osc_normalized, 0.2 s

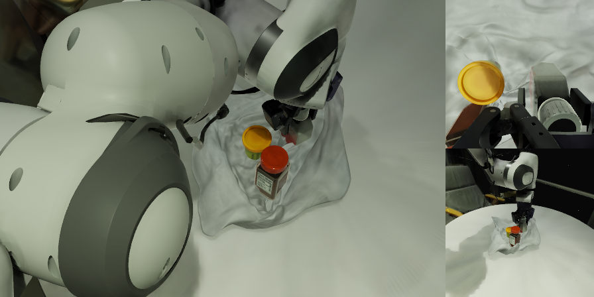R 732 16 68, 2 0 -100, 89 -45 1, 49. Camera 217 -146 907, 42 25 -87, 51 -86 0

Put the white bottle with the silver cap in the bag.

[-0.005, 0.002, 0.073, 0.000, 0.000, 0.000, -0.16]
